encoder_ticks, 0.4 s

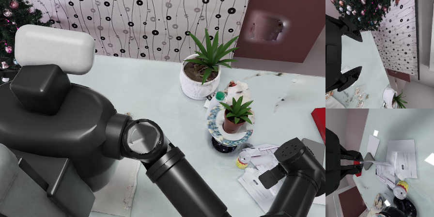R joints 64 -52 -62 -99 76 -41 28, 244 -717 153, 44 -35 -82, 72 69 9, 9. L joints 12 16 45 -132 -18 54 -80, 378 449 233, 75 -30 -59, -38 -92 -2, 92. Camera -282 -331 1127, 54 13 -83, 23 -97 0
2777,1454,1346,926,2914,1582,2367,9,2187,2232,2562,549,1845,2667,1139,92

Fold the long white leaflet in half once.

2779,1432,1339,918,2916,1564,2341,7,2187,2232,2562,549,1845,2667,1139,92
